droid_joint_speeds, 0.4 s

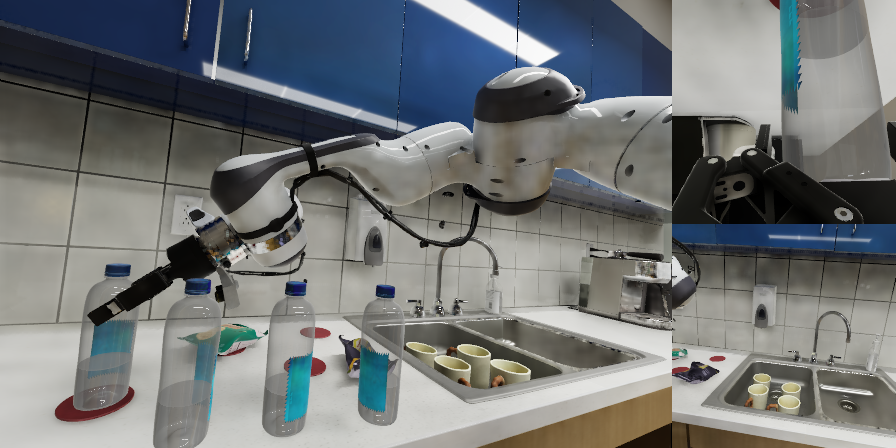R joints -5 58 57 -96 6 163 -74, 559 584 136, 0 80 -60, -100 0 0, 83. Camera 32 441 271, 91 -40 6, -40 -91 8

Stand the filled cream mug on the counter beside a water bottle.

[0.00, 0.01, 0.00, 0.02, -0.01, -0.03, -0.01, 0.00]
